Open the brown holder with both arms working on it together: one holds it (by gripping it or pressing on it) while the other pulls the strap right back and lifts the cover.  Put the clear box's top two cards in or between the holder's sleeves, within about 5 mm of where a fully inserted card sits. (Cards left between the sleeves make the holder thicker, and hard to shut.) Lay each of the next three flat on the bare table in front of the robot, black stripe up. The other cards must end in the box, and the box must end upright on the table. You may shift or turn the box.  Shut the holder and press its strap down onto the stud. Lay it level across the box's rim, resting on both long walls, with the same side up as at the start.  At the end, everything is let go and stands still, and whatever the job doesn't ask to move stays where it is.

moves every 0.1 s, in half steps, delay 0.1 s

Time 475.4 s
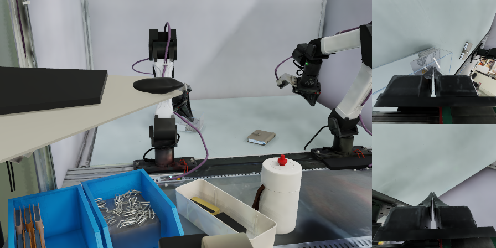C520 R625606592498592539521462590000 L510626604567573509573437473000

L493508495
L493508495
L491508495497498507500
L491508495497498507500
L491508495497498507500
L495508495497500507500
L499508494497502507500
L503508493497502507500
L507508491497504507500
L511508490497504507500
L511508490497504507500
L509508491497504507500
L507508491497504507500
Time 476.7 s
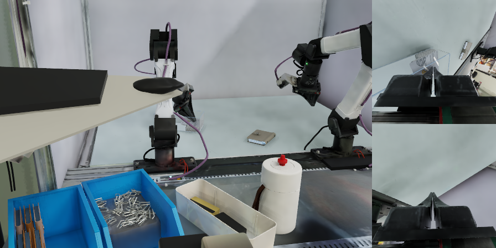C520 R625606592498592539521462590000 L512626604568573507572436471000

L503508493499502506500
L501508494497502507500
L499508494497502507500
L495508495497500507500
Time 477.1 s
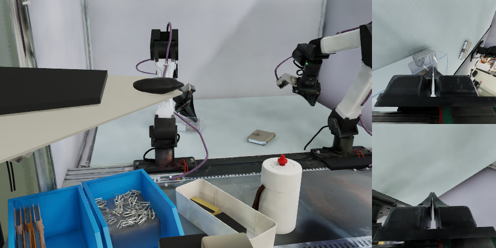C520 R625606592498592539521462590000 L514627603568573506571436470000

L492506497499498506500
L490506497499498506500
L490506499499498506500
L490504499499498506500
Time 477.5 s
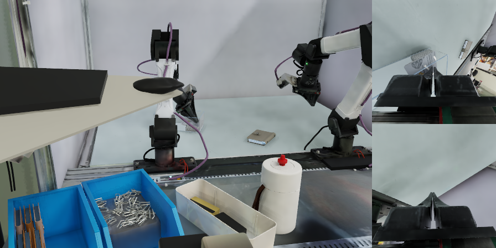C520 R625606592498592539521462590000 L514627602568573505571436470000

L490502499
L492502499
L492502499
L494502499
L494502499
L494502499
L494502499
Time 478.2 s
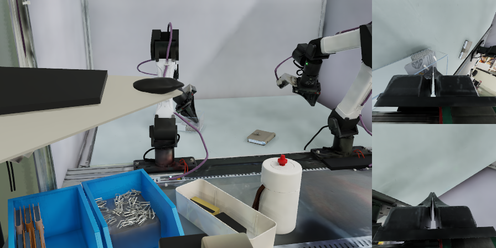C520 R625606592498592539521462590000 L514627602568573505571436471000

L494502499
L494502499
L494502499
L496502499
L496502499
L496502499
L498500498492492503500
L500496498484482502500
L496496499484482502500
L490496501488484502500
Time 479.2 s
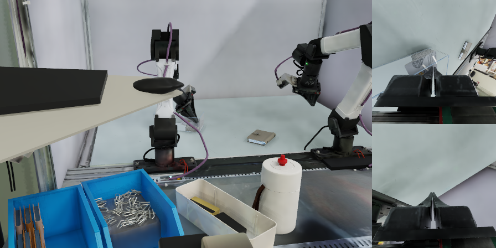C520 R625606592498592539521462590000 L514627602567574505573436476000

L486496504494488499500
L482496505496490499500
L484496504498492498500
L486496504500494498500
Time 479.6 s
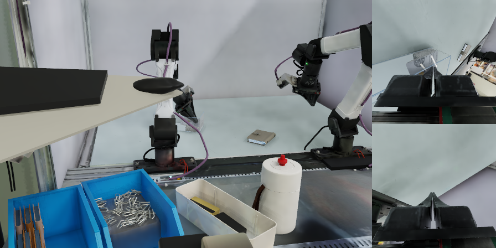C520 R625606592498592539521462590000 L513627602566575506575436482000

L491494505
L493494505
L493494505
L492496503
L492496503
L494496503
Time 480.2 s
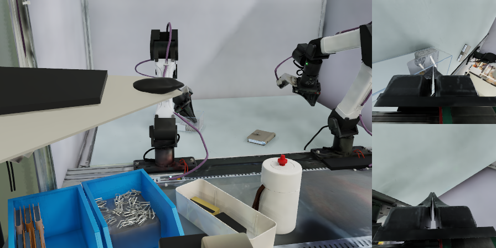C520 R625606592498592539521462590000 L512627602565575506575436484000

L501496504
L505496503
L505496503
L505496503
L505496503
L502496502
L502496502
L502496502
L502496502
L502496502
L502500502510502501500
L503504504518504501500
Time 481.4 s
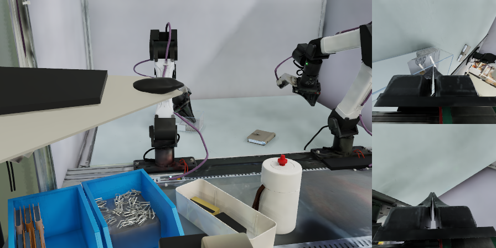C520 R625606592498592539521462590000 L511627603566575507575436484000

L503504504516502502500
L503504506510502503500
L503504506505502503500
L501504506
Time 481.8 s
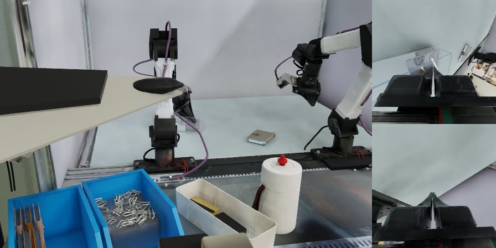C520 R625606592498592539521462590000 L512627602566574511575437480000

L505504505
L508504503504504501500
L512504502504504501500
L512504502505504503500
L516504502502506502500
L518504499502506502500
L520502499502506502500
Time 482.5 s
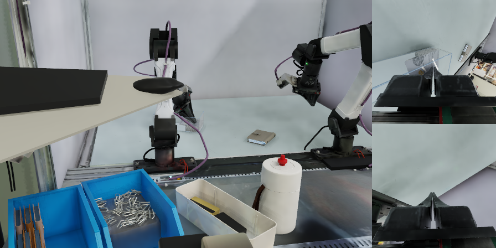C520 R625606592498592539521462590000 L512628602566574511575437479000

L524502498502508502500
L528502496500508502500
L527502494500508500500
L521504495500506500500
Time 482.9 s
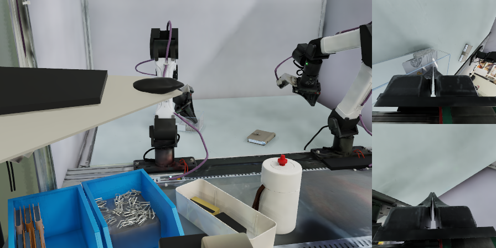C520 R625606592498592539521462590000 L513628602566575511575438476000

L516502496
L514502496
L512502496
L512502496
L512502496
L512502496
L512502496
L512502496
L510502497
L510502497
L510502497
L510502497
L510502497
L510502497
L508502497
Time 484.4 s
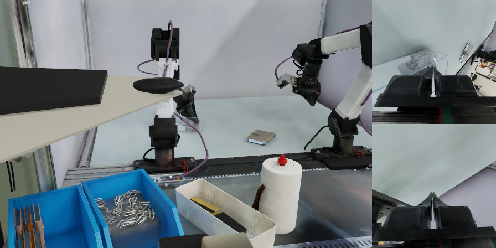C520 R625606592498592539521462590000 L515628602565575510575439474000

L508502497
L508502497
L508502497
L508502497
L508502497
L508502497
L508502497
L508502497
L508494499496496499500
L506486499496490499500
L506478501496490499500
L506472499498490498500
L504466501498492498500
L502462502498494498500
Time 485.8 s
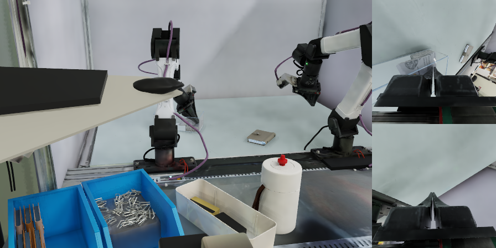C520 R625606592498592539521462590000 L515628602564576511576440476000

L502462502497494496500
L502462502497494494500
L502462502497494494500
L502462502497494494500
L502462502497494494500
L502462502497494494500
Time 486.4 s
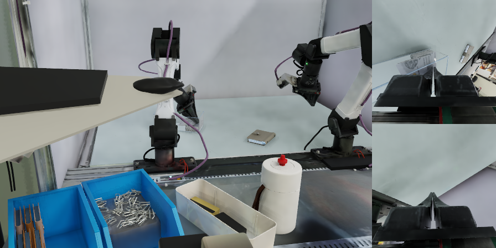C520 R625606592498592539521462590000 L515628602563577511577440476000

L503462504499496494500
L505466507501496494500
L505476509503498495500
L507488503
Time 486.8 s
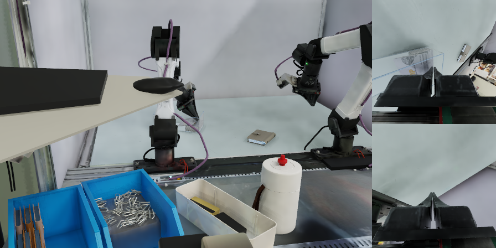C520 R625606592498592539521462590000 L515624602563577512577440478000

L506498499
L504500499
L504500499
hold
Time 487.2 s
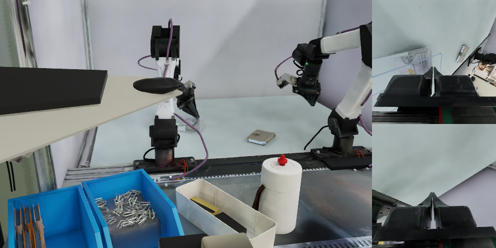C520 R625606592498592539521462590000 L515623602564576512577439478000

hold
hold
hold
L500504502
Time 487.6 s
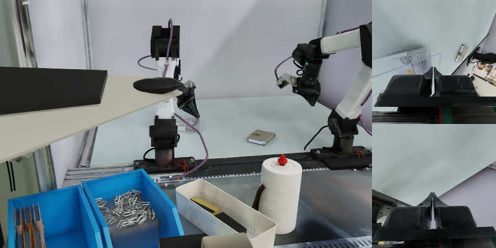C520 R625606592498592539521462590000 L515622602565575512576439478000

L500504502
L500504500
L477496507500500500514
L456490515500500500510
L431488522500500500525
L416494522498502500515
L438510507492504501511
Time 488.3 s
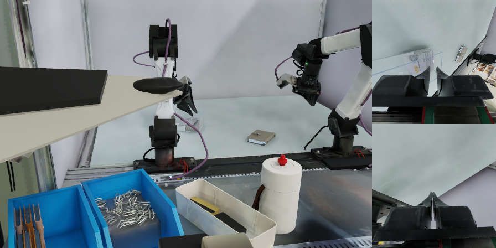C520 R625606592498592539521462590000 L509619606564575516576439478020

L450524493490508499515
L460526490490508499514
L463522493492508499511
L473530496494506499509
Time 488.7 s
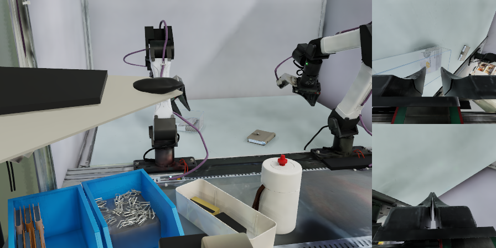C520 R625606592498592539521462590000 L501619608564575515576439478039

L483536492494504499509
L495536491494504499506
L501538490494504499500
L503540490494504499500
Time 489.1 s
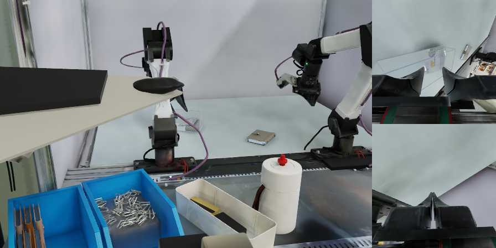C520 R625606592498592539521462590000 L498621609564575515576439478048

L504544489494504499500
L506544487494504499500
L510544484492502499500
L510542484494502499500
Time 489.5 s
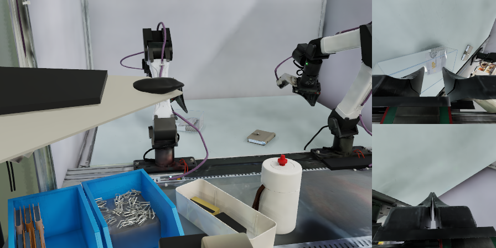C520 R625606592498592539521462590000 L498623609564575515576439477048

L508538487494502499500
L508532487494502499500
L509526491494502499500
L508526489492502499500
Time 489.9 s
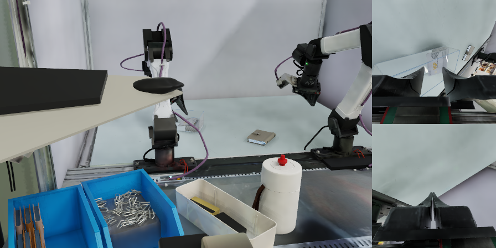C520 R625606592498592539521462590000 L498624609564575515576440477048

L508526487492502499500
L508526487492502497500
L506524487492502499500
L504518489494500499500
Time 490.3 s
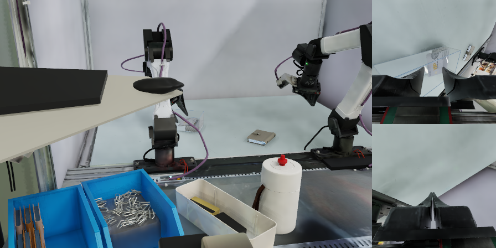C520 R625606592498592539521462590000 L499626608565575514576439477048

L501510494
L501506496
hold
hold
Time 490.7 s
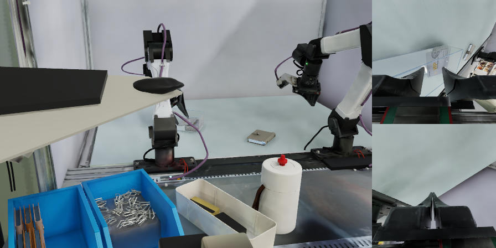C520 R625606592498592539521462590000 L499627607565575513576438478048

hold
L504502499
L510500499
L514500498
L516498496
L512492496
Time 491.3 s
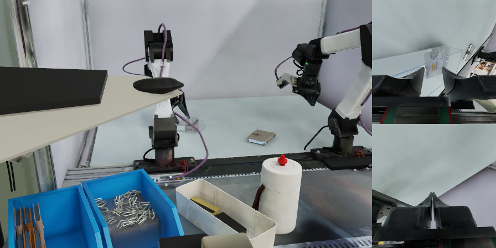C520 R625606592498592539521462590000 L501628607565575512575438478048

L511488494
L511486490
L509482491
L508482489
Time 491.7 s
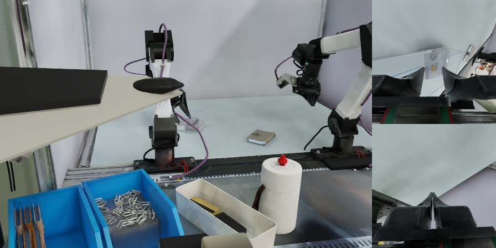C520 R625606592498592539521462590000 L502628608565575513575438477048

L506480489
L506482489
L506482487
L504482489
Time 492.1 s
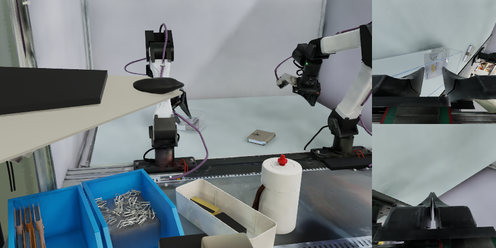C520 R625606592498592539521462590000 L502628608565575513575438477048

L504482489
L503482490
L499484494
L496484499
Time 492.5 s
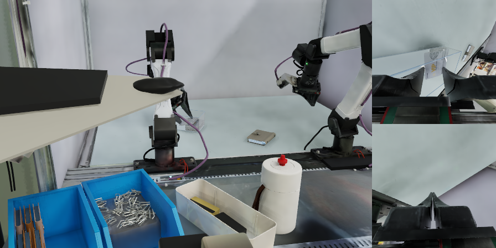C520 R625606592498592539521462590000 L504628606565575512575438479048

L492486503
L493492505
L493498507
L495502507
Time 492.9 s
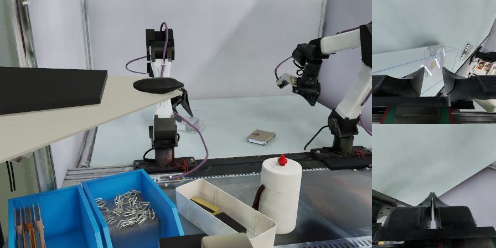C520 R625606592498592539521462590000 L504626605565575511575438479048

L495502507
L497502507
L497502507
L497502507
L497502507
L499500506
L499500506
L499500504
L499500504
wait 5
L504502499500510500500
L508502499500518500500
